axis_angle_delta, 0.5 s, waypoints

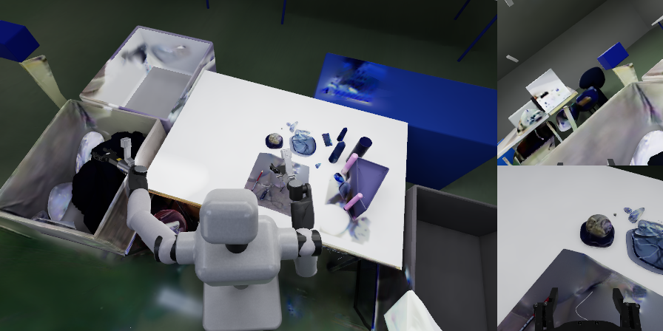R 466 -219 169, 80 13 -59, 14 -99 -2, 70. L 561 704 177, 51 86 1, 69 -41 -59, 57. Camera -184 -16 1363, 48 -3 -88, -4 -100 2

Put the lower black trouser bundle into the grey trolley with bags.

left position: -0.9 -3.9 3.9; rotation: -0.35 -0.17 0.92 2.3; gripper: 7.0
